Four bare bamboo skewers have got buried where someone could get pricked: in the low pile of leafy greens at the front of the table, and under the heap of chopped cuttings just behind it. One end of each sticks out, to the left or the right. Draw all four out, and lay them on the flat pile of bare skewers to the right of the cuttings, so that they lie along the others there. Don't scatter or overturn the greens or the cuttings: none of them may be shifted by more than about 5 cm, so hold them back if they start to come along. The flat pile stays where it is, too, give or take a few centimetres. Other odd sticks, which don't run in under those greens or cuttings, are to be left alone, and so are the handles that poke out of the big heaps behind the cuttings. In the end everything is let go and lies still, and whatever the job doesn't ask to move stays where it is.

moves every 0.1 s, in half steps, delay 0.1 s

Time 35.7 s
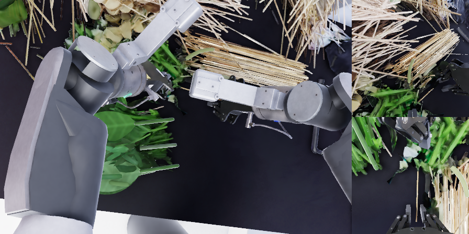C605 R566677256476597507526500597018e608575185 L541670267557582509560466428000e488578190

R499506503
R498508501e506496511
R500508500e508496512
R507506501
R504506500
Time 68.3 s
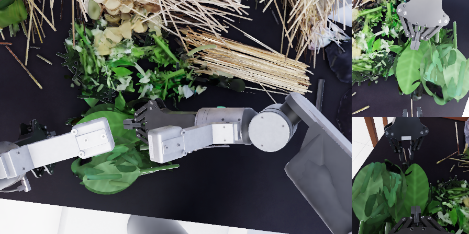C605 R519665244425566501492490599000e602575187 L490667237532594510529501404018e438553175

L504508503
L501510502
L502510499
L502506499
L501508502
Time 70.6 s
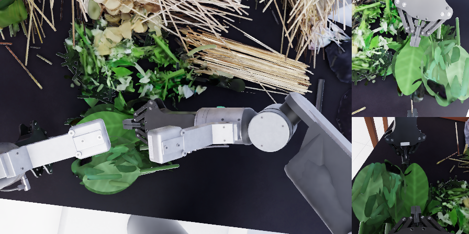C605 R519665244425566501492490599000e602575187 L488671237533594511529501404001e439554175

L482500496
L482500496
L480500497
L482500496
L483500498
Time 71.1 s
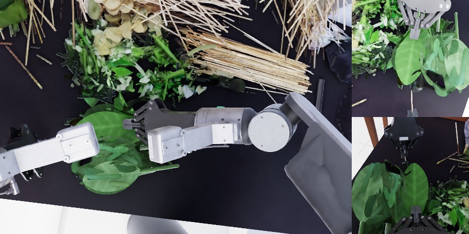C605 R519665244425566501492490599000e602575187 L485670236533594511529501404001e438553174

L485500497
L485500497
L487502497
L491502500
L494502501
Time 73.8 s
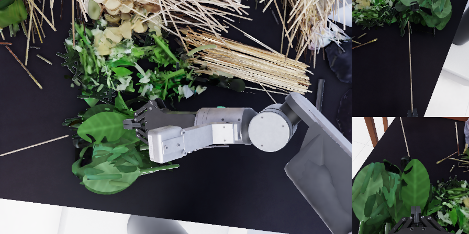C605 R519665244425566501492490599000e602575187 L445659226537592510527500404001e426533173

L500474504502506495500
L502492499
L504498498
L504498498
L504500500
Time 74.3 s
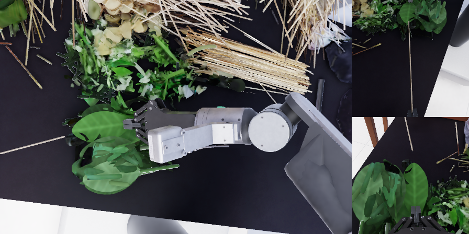C605 R519665244425566501492490599000e603575187 L444655227540591510524500403001e425529174

L504500500
L504500500
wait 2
R505490497 L513500504
R512480496 L525500510500502500500
R530468480502500495540 L549500520502508499500
R544462464501502488540 L566500527504512500500
R556466439501500484531 L580498533506512499500
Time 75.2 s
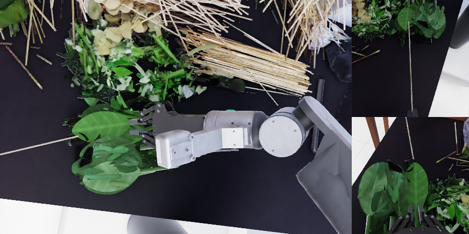C605 R523660242427569501492490599020e609576181 L451655230540591509520501402001e425530174

R563472425503500480512 L584498536505512497500
R565478417502500479500 L586498536505512497500
R564480415501500477500 L585496537506512499500
R565486435502500474500 L586496536506512499500
R564490449501500472500 L586498536506512499500
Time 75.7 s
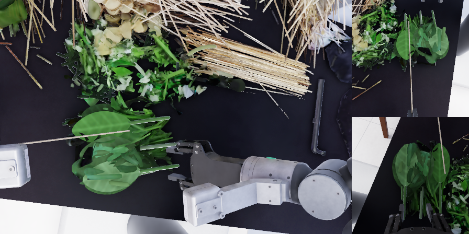C605 R540655225443582504492490599041e626575164 L472655237541591508509505401001e428537177

R560496472502502474500 L587498538505514497500
R554500483501502477500 L587496538505514497500
R545502490501500484500 L586496541506512499500e532552515
R535502493500500491500 L587496538506512499500e535552516
R523502497 L589496537507512496500
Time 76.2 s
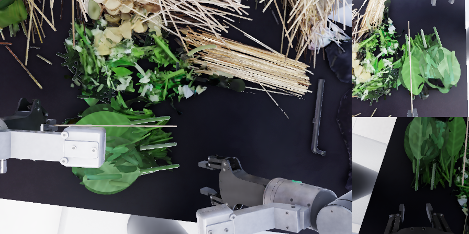C605 R554655220460592506491490599041e633571159 L492655246542591507496509400001e434549181

R514500497 L587496538505512497500
R506498499 L585498537504512498500
L585498537506512499500
L584498536506512499500
L585498535505512497500
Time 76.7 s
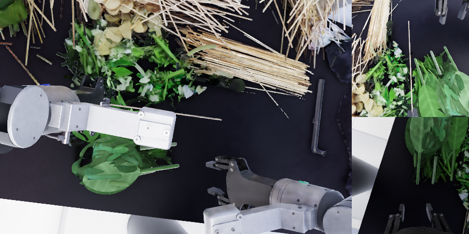C605 R557655220462592506492490599041e635570159 L514655254544590506485514402001e444560189

L583500538506510499500
L582502537504508500500
L584508536
L584512536504502498500
L583514534506500499500
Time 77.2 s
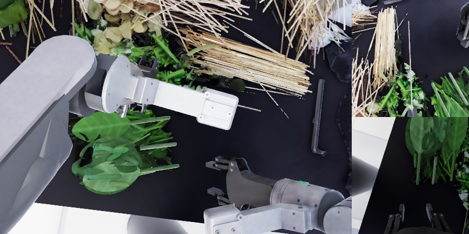C605 R557655220462592506491490599041e635570159 L535656263544589506478518404001e458568198

L581514535
L583514534504500498500
L582514537e577518528
L582516532504500498500e579514527
L584514533
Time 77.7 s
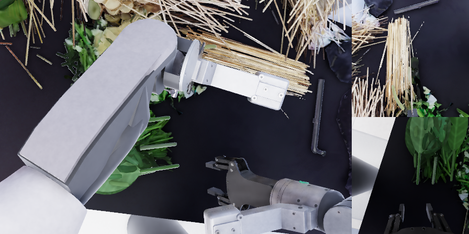C605 R557655220462592506491490599041e635570159 L555660271545589510477522405001e475573206

L569524530503500501500
L560530525
L539544511
L523554506502500499500
L509554500
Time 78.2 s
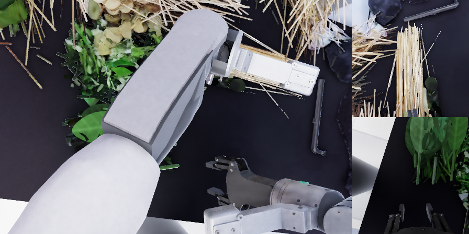C605 R557655220462592506491490599041e635570159 L570668277546588512478524406001e492573213

L505548497
L504530500
L501516502
L499506503
hold
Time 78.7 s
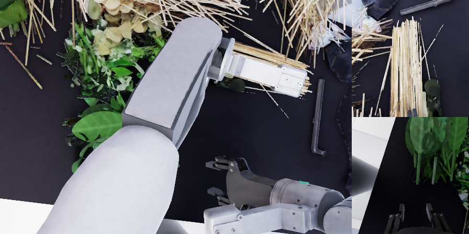C605 R557655220462592506491490599041e635570159 L572676276546588512478524406001e500571216

hold
hold
L500502500500500500514
L500502500500500500510
L500500500500498500506
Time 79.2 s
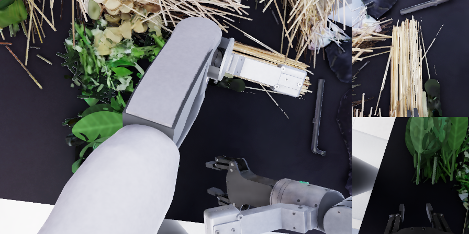C605 R557655220462592506491490599041e635570159 L572676276546588512478524406008e500571216

hold
hold
L496504497
L497492499
L497480499
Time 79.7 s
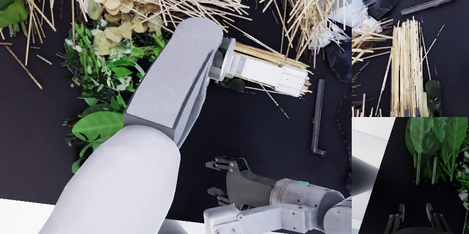C605 R557655220462592506491490599041e635570159 L572676276546588512478524406011e499571216

L500452500
L500434500
L498424496
L495424491
L493440486500502500531
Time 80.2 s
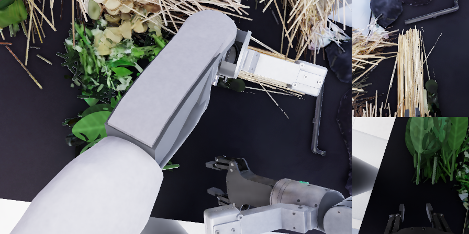C605 R557655220462592506491490599041e635570159 L571662276545588512478524405011e490573212

L492454484502502499531
L491472487502500499521
L493486490500500500505
L496494497
hold
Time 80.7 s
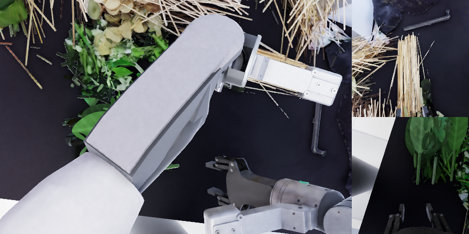C605 R557655220462592506491490599041e635570159 L569654273546588512477524406041e484574209

hold
hold
hold
hold
hold
